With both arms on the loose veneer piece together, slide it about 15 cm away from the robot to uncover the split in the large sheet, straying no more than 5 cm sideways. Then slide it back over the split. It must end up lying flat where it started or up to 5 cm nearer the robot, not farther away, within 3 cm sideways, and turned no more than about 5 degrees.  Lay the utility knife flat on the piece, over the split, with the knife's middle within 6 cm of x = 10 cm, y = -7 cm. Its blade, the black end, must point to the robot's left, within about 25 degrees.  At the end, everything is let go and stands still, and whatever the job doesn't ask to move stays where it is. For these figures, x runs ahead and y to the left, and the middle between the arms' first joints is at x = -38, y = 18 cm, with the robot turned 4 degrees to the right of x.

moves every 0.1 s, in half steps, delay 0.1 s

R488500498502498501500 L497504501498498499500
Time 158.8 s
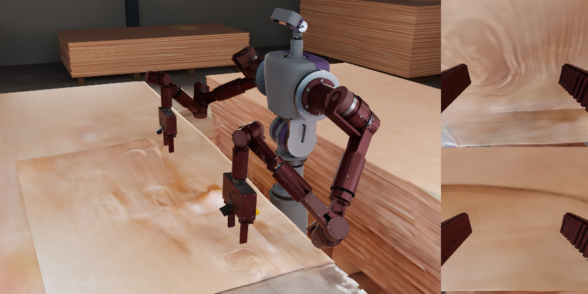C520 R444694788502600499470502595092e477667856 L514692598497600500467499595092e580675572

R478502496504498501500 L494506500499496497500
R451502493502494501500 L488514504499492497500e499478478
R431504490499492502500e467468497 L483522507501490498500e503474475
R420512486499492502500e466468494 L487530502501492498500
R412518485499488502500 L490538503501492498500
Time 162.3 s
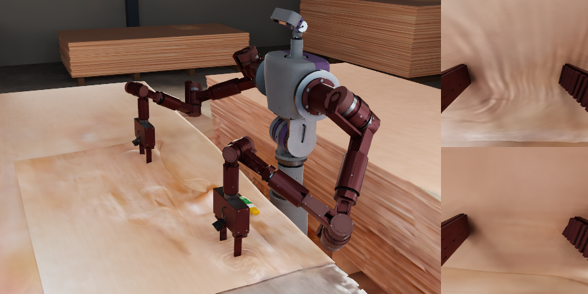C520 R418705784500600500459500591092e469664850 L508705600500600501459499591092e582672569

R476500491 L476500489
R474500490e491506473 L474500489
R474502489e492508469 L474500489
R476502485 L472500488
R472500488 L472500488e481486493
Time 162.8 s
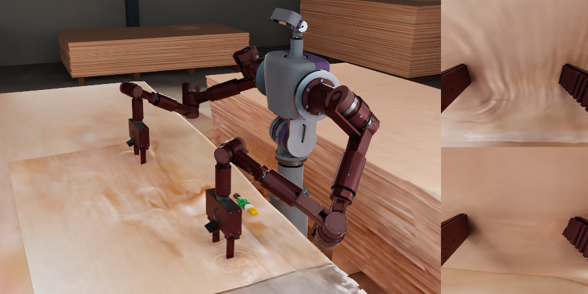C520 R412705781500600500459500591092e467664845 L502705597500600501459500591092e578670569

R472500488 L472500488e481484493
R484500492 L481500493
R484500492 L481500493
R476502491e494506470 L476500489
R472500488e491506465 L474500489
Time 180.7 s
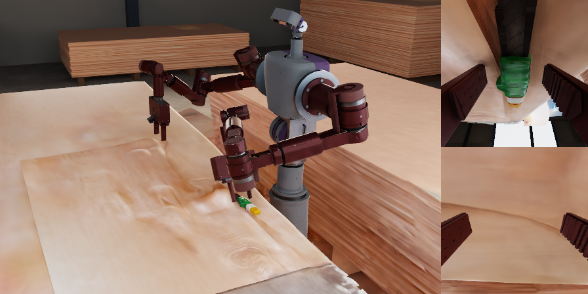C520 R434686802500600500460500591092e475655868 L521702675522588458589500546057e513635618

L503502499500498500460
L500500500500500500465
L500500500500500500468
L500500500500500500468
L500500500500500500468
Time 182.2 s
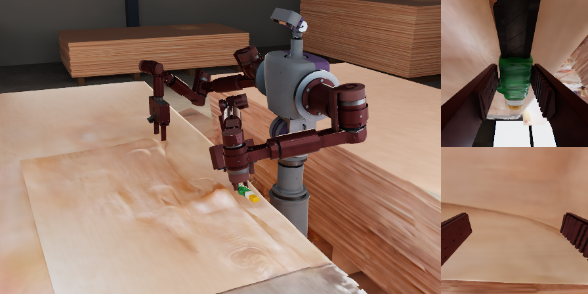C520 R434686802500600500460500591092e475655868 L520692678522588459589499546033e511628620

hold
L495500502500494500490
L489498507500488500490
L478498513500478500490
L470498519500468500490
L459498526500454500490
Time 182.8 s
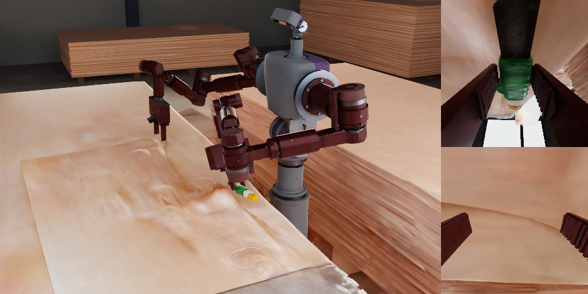C520 R434686802500600500460500591092e475655868 L516692680527588461582500557033e511628621

L450498531500444500490
L443496535500438500490
L438496537500434500490
L440496538500436500490
L439496540503434499490
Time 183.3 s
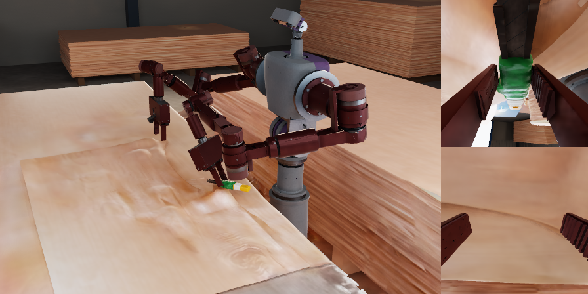C520 R434686802500600500460500591092e475655868 L502691688543588481540500592033e511628623

L437496539503434499490
L437496539500434500490
L437496539500434500490
L437496539500434500490
L437496539500436500490
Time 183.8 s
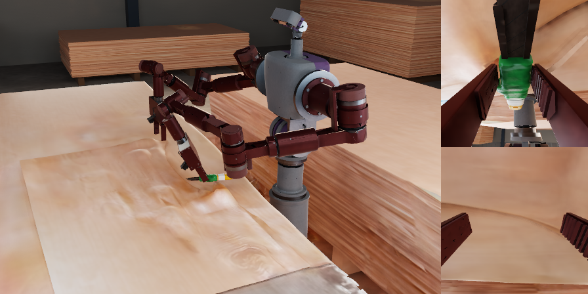C520 R434686802500600500460500591092e475655868 L485690699546588510477500597033e510628624

L435496538500436500490
L435496538502434501490
L436496536502434501490
L436496536500434500490
L434496536500436500490
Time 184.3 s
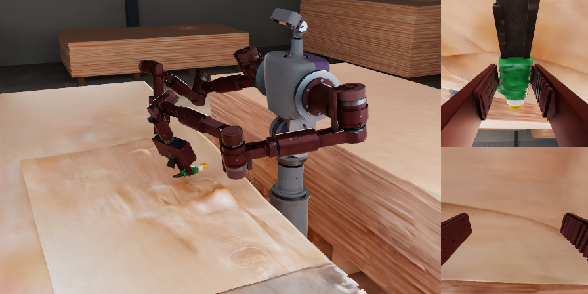C520 R434686802500600500460500591092e475655868 L468689710531588536424501565033e511628622

L434496536500436500490
L436496536500434500490
L436500534499436502490
L436502534501436503490
L439514533502440501490
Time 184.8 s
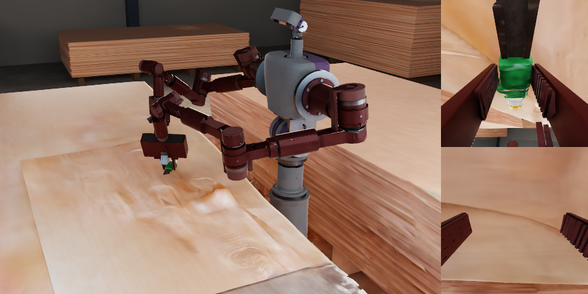C520 R434686802500600500460500591092e475655868 L450688720504588547400501507033e511628620

L442524532500444500490
L459538526499460502490e496498522
L472548518499472502490
L485544507498484499490
L496536505
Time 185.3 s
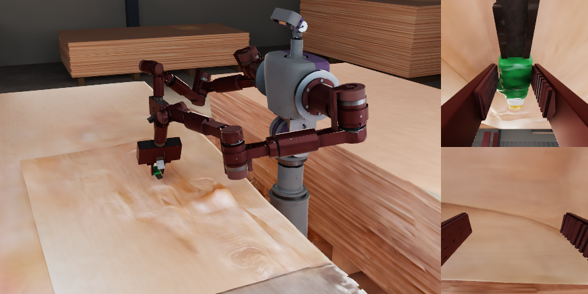C520 R434686802500600500460500591092e475655868 L438697725485588544406500467033e510628624

L499526502
L500520500
L500510500
hold
hold
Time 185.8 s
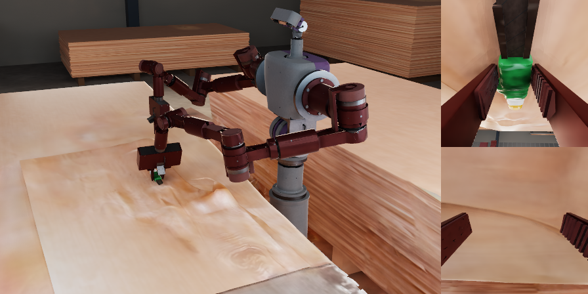C520 R434686802500600500460500591092e475655868 L438702726485588544406501466033e511630625

hold
hold
L500500500500500500525
L500500500502500501525
L500500500500500500516
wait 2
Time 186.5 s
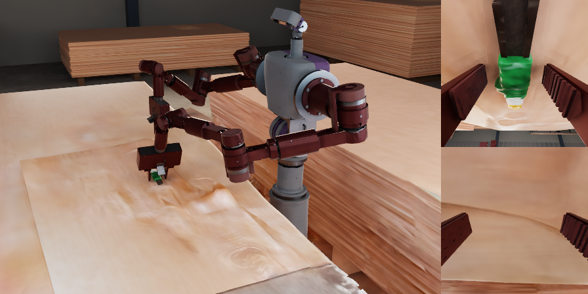C520 R434686802500600500460500591092e475655868 L438702726485588545406501466057e511631625

hold
L501490496
L502482494499502502500
L505462487499506502500
L509448480500508500500
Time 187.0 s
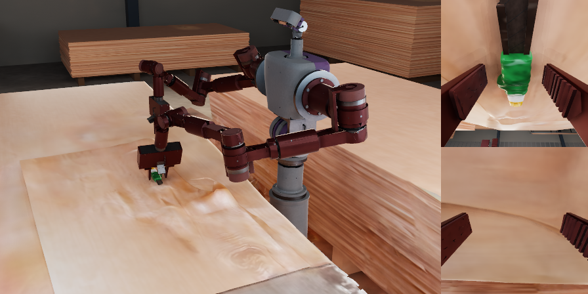C520 R434686802500600500460500591092e475655868 L439700725485588544405500468057e511629623

L523438466500514500500
L537434456500520500500
L550450450500522500500
L560464445500524500500
L554476451500522500500
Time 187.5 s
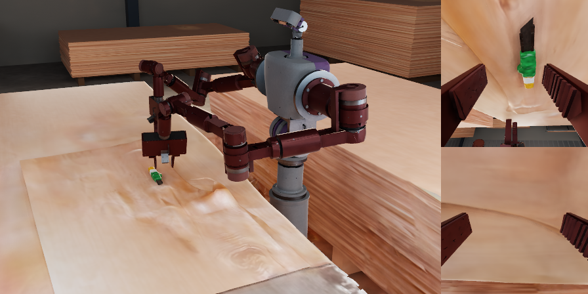C520 R434686802500600500460500591092e475655868 L448685715492588546401500484057e512624611

L543482463500518500500
L529488474500510500500
L517492483500506500500
L507496492
hold
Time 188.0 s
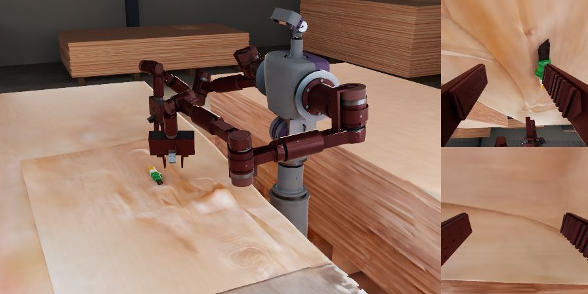C520 R434686802500600500460500591092e475655868 L457682708498588547400500496057e515624602

hold
hold
hold
hold
hold
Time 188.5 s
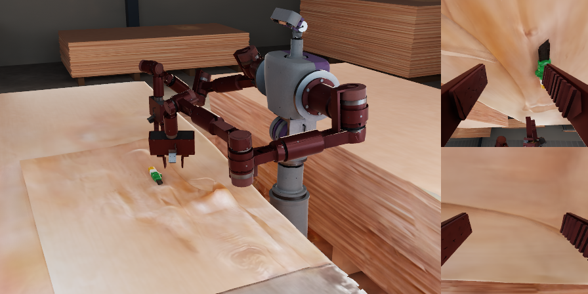C520 R434686802500600500460500591092e475655868 L457682707498588547400500496057e515624602

hold
hold
hold
hold
hold
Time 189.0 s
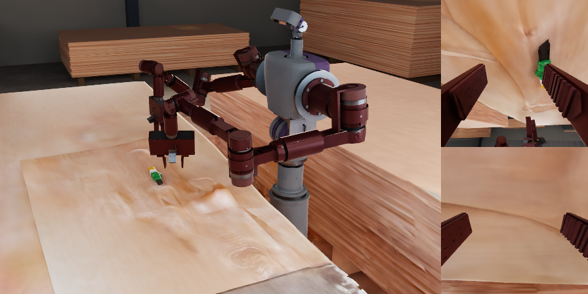C520 R434686802500600500460500591092e475655868 L457682707498588547400500496057e515624602

hold
hold
hold
hold
hold
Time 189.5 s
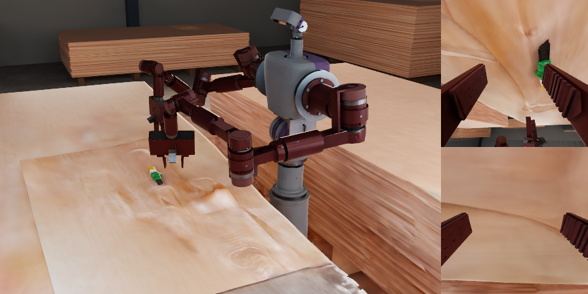C520 R434686802500600500460500591092e475655868 L457682707498588547400500496057e515624602

done
